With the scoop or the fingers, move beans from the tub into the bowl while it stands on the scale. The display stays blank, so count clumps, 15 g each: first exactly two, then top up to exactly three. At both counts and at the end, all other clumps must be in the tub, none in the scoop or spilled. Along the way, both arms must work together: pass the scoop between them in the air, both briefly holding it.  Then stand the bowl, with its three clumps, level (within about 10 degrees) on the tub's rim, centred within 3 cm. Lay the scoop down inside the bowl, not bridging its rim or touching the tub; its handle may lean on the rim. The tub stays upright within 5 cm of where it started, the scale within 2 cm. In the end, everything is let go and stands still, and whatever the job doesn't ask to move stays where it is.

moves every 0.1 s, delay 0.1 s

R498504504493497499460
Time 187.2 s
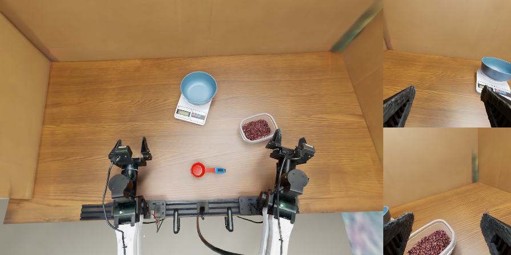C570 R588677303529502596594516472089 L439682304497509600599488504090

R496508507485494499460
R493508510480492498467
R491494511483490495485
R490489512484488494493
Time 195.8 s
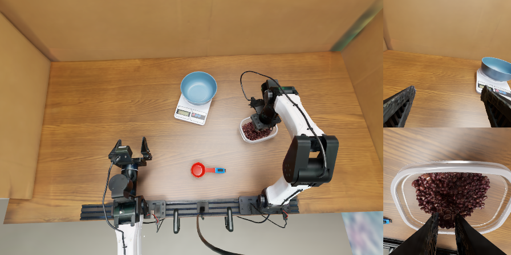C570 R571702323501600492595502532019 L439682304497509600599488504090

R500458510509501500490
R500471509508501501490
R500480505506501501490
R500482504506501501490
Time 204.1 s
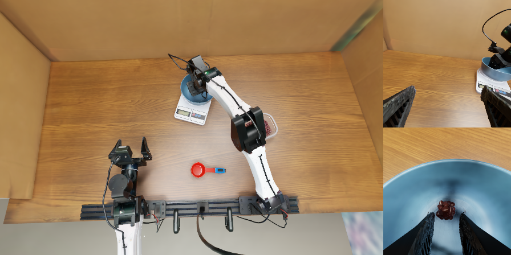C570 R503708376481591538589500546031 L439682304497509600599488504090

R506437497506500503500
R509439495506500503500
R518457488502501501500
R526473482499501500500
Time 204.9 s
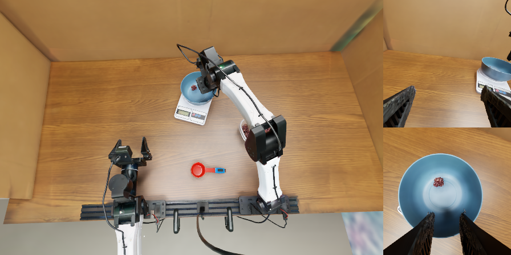C570 R516689365484592536591499542031 L439682304497509600599488504090

R536498473493500498500
R536497472493500499500
R535498472493500499500
R535500471493500499500
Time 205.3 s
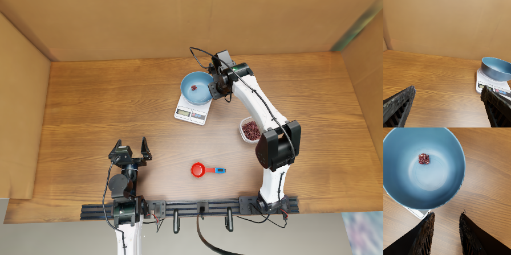C570 R529688356489595530592499539031 L439682304497509600599488504090

R534502471493500499500
R533504470492500499500
R533506470492499499500
R533507471492499499500
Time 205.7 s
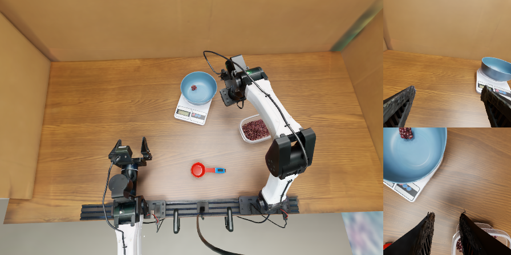C570 R540689347493597523593498536031 L439682304497509600599488504090

R533509471492499499500
R533510471492500499500
R532511470492500500500
R532511470492499500500
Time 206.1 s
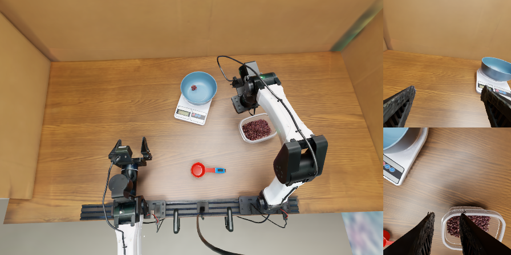C570 R552691339496599515594498534031 L439682304497509600599488504090

R532511470492499500500
R531511471492499499500
R520508479495498500500
R518508481495498500500
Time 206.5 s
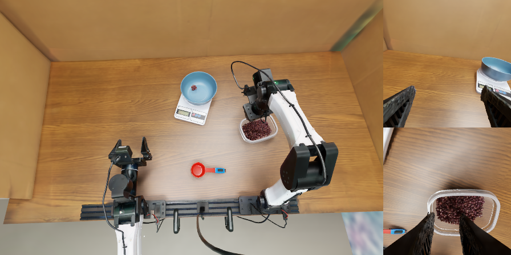C570 R562694331499600508595499532031 L439682304497509600599488504090

R519508481495499500500
R521508480495499500500
R515507485496499500500
R512506487496498500500
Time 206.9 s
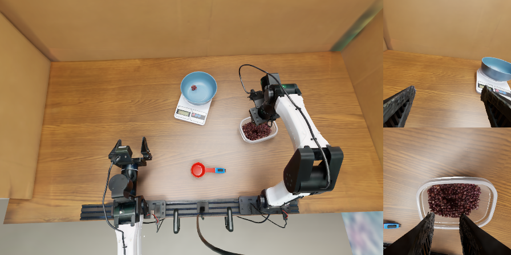C570 R568695327499600505595499531031 L439682304497509600599488504090

R510506487496498500500
R511506486496499500500
R510505487497499500500
R509504489497499500500
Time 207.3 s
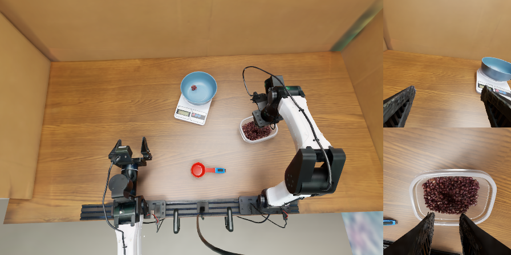C570 R570696325499600503595500531031 L439682304497509600599488504090

R509504489497499499500
R510505489496499499500
R510505489496499499500
R508504491
